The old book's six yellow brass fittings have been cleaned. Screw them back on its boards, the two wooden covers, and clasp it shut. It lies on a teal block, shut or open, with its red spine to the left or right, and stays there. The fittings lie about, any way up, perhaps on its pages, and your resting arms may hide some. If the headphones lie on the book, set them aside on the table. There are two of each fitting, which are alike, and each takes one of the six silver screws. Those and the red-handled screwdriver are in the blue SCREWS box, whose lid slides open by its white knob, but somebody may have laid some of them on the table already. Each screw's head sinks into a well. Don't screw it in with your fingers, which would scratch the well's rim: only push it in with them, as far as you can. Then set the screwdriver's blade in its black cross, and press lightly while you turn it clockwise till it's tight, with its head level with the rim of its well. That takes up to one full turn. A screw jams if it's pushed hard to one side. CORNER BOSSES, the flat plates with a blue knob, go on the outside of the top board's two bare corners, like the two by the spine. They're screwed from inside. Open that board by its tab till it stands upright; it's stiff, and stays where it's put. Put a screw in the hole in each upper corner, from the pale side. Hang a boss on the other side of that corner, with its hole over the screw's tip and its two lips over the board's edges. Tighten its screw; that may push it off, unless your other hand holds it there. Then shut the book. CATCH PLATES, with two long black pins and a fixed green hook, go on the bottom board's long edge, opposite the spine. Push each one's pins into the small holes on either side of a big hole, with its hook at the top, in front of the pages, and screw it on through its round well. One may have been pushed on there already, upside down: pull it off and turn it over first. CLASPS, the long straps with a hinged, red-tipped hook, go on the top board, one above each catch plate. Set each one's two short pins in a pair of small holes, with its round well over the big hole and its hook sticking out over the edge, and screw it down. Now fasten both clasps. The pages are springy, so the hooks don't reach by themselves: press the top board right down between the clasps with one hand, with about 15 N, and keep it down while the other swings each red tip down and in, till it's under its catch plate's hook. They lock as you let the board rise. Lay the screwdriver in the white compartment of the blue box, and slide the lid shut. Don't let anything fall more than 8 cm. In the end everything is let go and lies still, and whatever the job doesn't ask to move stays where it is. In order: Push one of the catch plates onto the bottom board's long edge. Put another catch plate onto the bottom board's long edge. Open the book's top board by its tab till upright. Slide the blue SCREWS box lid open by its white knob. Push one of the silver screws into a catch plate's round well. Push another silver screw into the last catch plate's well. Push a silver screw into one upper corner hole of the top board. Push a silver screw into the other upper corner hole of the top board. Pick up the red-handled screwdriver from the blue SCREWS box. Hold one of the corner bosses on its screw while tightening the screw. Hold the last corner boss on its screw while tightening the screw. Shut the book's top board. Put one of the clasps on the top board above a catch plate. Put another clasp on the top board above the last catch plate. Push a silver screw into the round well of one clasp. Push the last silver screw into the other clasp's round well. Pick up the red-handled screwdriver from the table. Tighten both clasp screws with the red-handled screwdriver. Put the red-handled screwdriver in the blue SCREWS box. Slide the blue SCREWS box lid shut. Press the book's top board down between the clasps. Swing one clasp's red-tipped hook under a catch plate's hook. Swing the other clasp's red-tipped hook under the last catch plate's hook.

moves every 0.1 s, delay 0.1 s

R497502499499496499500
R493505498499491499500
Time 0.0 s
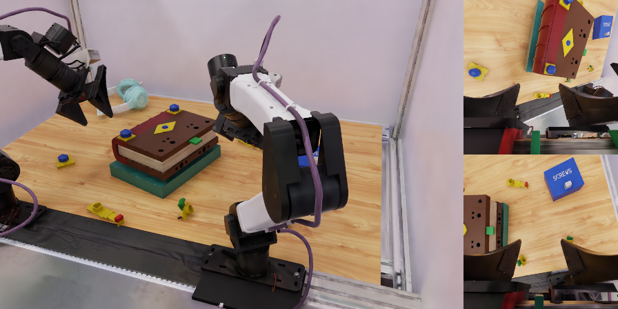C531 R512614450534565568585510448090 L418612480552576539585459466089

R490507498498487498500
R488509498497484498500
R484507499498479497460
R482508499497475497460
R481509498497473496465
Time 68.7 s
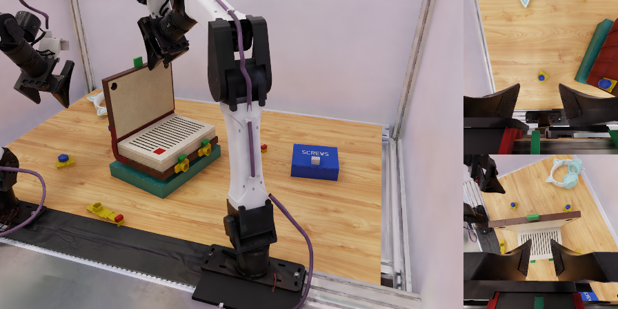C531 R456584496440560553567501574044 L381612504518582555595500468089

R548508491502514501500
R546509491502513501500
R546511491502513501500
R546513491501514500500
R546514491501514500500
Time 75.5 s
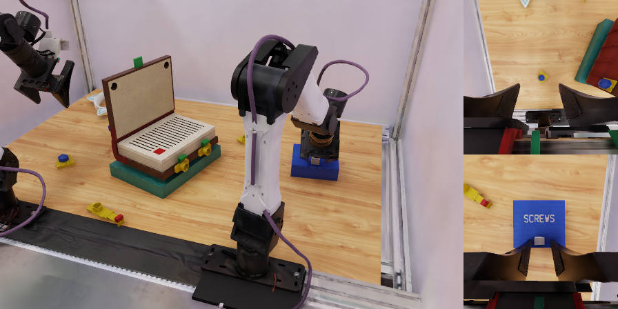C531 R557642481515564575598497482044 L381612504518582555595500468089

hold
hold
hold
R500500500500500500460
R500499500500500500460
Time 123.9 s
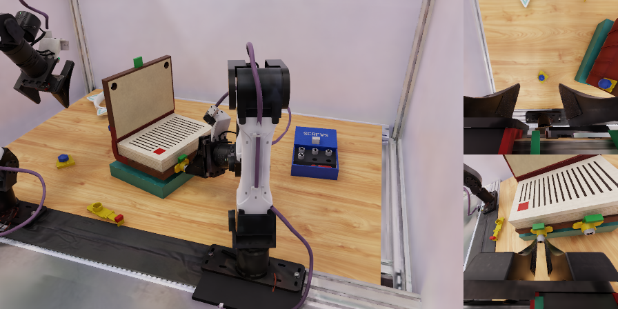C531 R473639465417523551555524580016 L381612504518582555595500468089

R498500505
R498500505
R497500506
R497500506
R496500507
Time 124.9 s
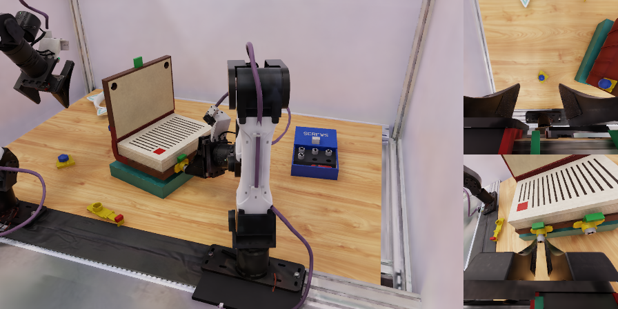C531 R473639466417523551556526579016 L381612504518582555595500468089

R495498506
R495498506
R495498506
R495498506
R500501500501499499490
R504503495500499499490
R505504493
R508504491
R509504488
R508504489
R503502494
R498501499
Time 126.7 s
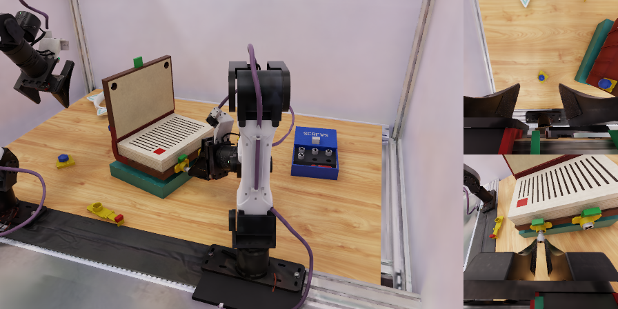C531 R475640464418524552557525579016 L381612504518582555595500468089

R498498505
R498498505
R498498505
R498498505
R498498505
R499498503
R500499502
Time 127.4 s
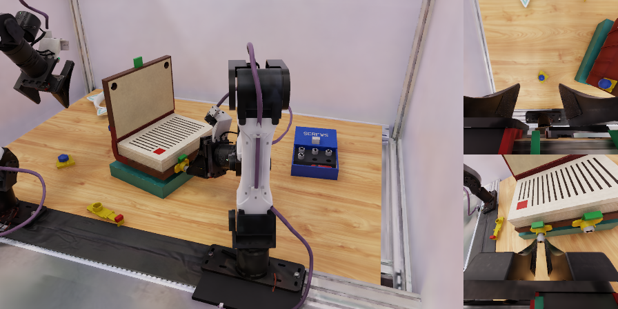C531 R474639465417524551556525579016 L381612504518582555595500468089

hold
hold
hold
R500498501
hold
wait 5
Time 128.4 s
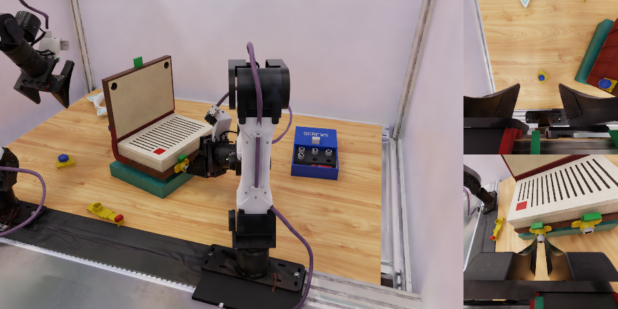C531 R474639466417523551556525579016 L381612504518582555595500468089

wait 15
R500499500
R499499501
hold
hold
R498500501
R498500501
R497500502
R498500502
R498501502
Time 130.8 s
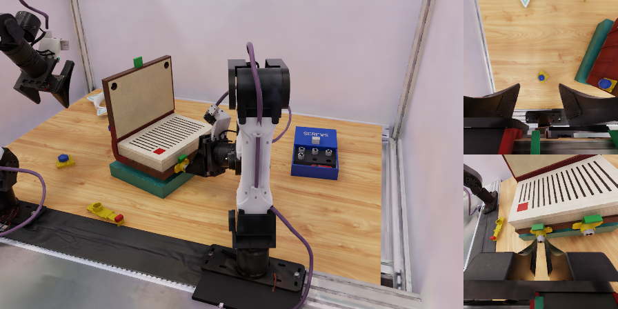C531 R473639466416523550555525580016 L381612504518582555595500468089

R499501503
R498502503
R498502503
R497502504
R497502504
R497501504
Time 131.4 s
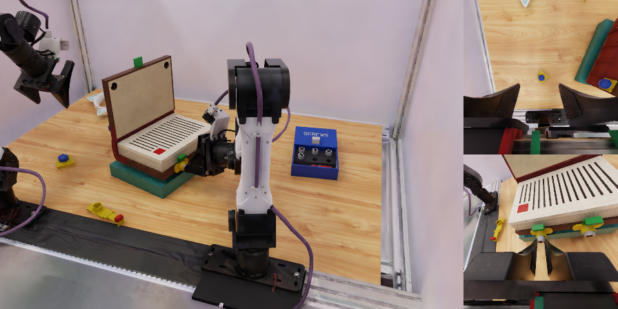C531 R472639466417523550555525580016 L381612504518582555595500468089

R497501503
R498502503
R499502502
R499502502
hold
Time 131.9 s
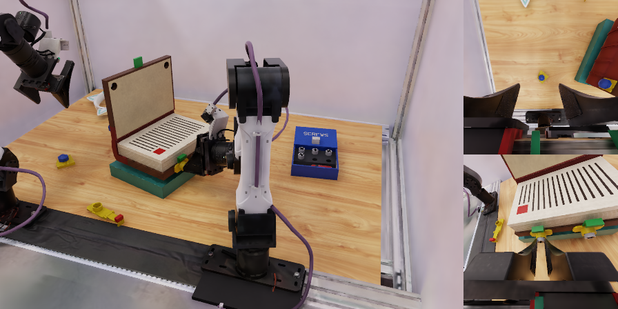C531 R472639467417523550555525580016 L381612504518582555595500468089

hold
hold
hold
R500501501501501499514
R500501501501501499509
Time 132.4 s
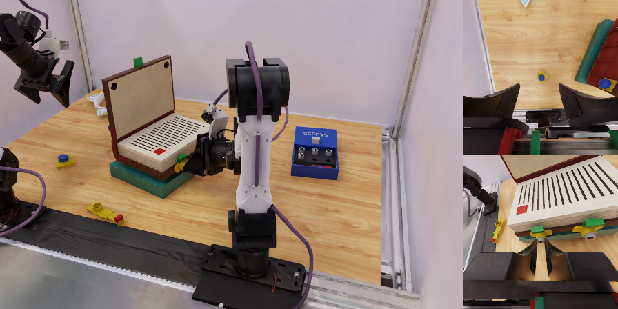C531 R471639467417523550555525579016 L381612504518582555595500468089

R500500501501501499508
hold
R502501500
R502500499
R509503490498499501500
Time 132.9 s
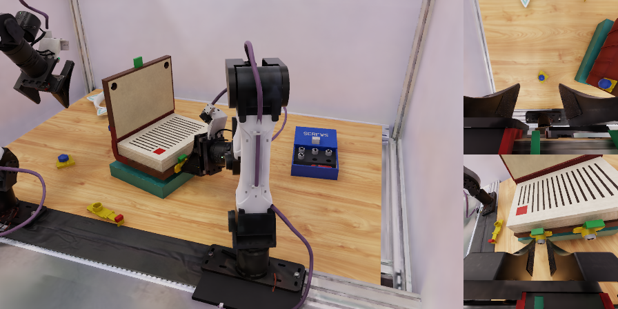C531 R471639467417523551556524579025 L381612504518582555595500468089

R516505481497499501500
R520503476497498501500
R522501473497497501500
R525496485495496496500
R529496494493495491500
R528496500491495489500
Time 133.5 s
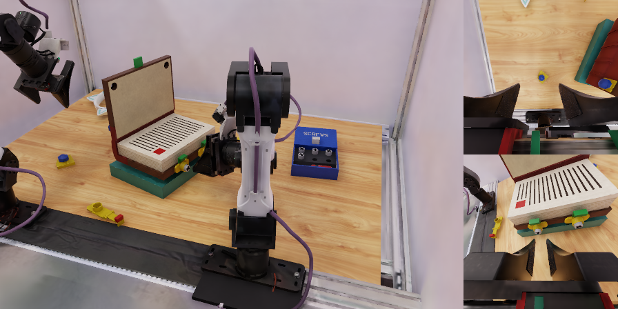C531 R481636466420525554559522578025 L381612504518582555595500468089

R531501501487495486500
R533513493481495484500
R527517488481496487500
R530517488480497485500
R532515489480497483500
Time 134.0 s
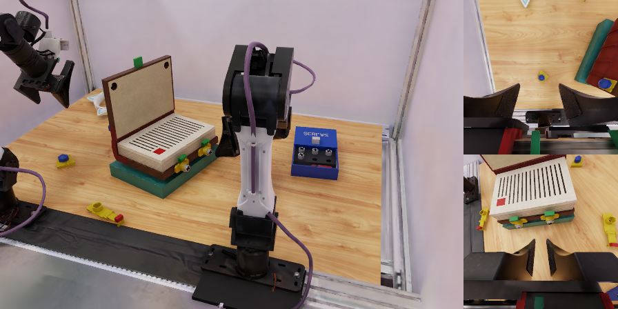C531 R494633474425545549561516578025 L381612504518582555595500468089

R537508497480497480500
R541504501481497479500
R540506498480497478500
R540507496479498478500
R537507497478497478500
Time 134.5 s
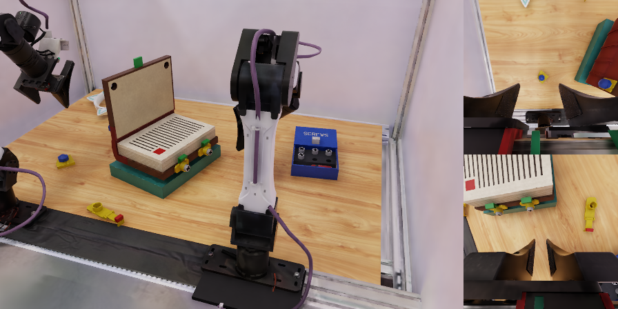C531 R508632482441569540563510577025 L381612504518582555595500468089

R535506498479497478500
R536506499479497478500
R536507498479497478500
R538507498479497477500
R537507498479497477500
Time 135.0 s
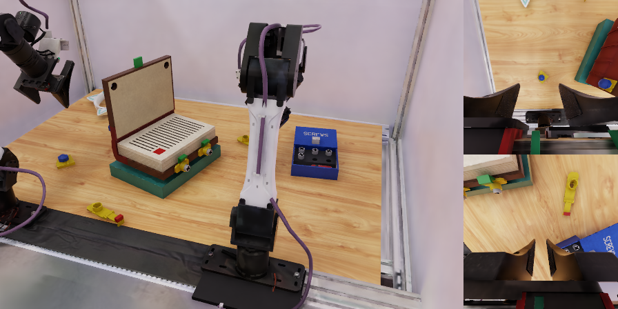C531 R522631490461587529565504576025 L381612504518582555595500468089

R538508497478497477500
R538508496479497478500
R528507489482498484500
R525507485483498487500
R522505483485499489500
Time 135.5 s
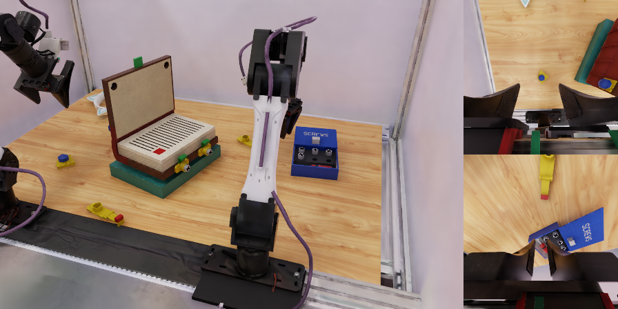C531 R537634497487598514565498576025 L381612504518582555595500468089

R522503488487499490500
R520505488487499492500
R516505487488499493500
R512504486489499495500
R507505484491499497500
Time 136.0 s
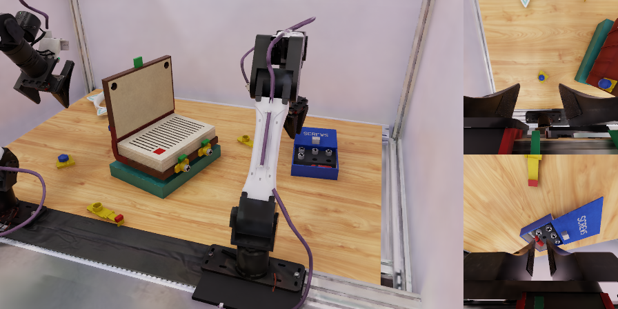C531 R543635499498600509564495576025 L381612504518582555595500468089

R504507485492499499500
R502510487494499500500
R501513487494499501500
R500514487494500501500
R500511487494500501500
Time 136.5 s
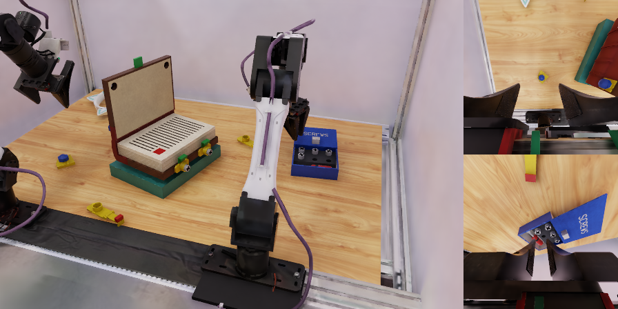C531 R544636498500600507564495577025 L381612504518582555595500468089

R500508487495500501500
R500507487494500501500
R500507486494500501500
R500505486494500501500
R500505487494500501500
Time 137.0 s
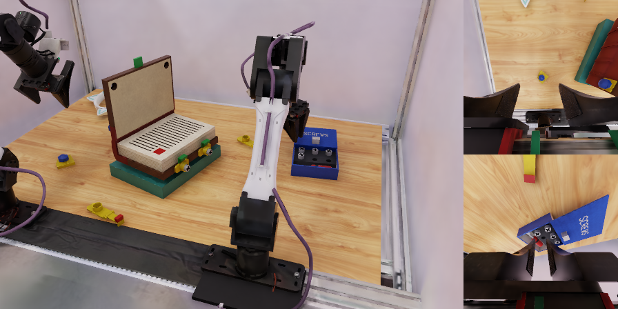C531 R545638498500600507564495577025 L381612504518582555595500468089

R500503489495500501500
R500502492496500501500
R500502494
R501502496
R501502498
